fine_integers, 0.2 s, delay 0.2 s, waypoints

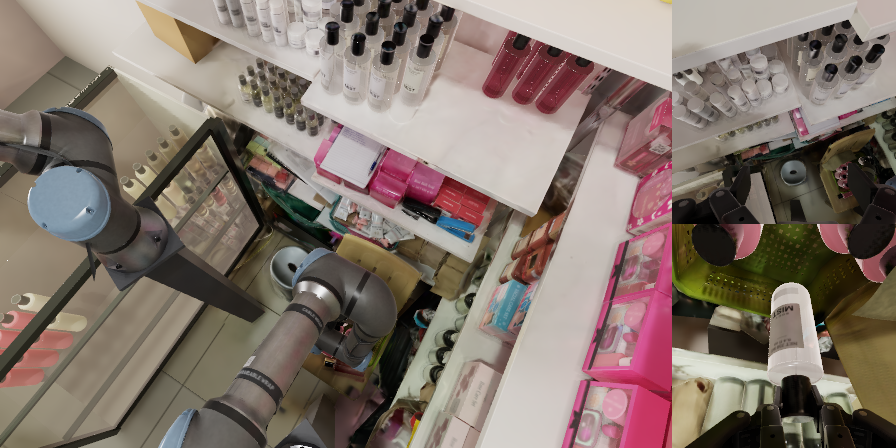R 403 -192 -692, 44 -54 -72, 77 64 -1, 28. L 371 365 302, 46 0 -89, 1 -100 1, 88. Camera 189 -182 645, 23 28 -93, 77 -64 0
40345,-19171,-69239,10185,21888,-4215,2786,37053,36508,30225,30505,241,7376,8759

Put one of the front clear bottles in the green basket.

40335,-19177,-72409,10535,21714,-4277,17,37054,36508,30225,30505,241,7376,8760
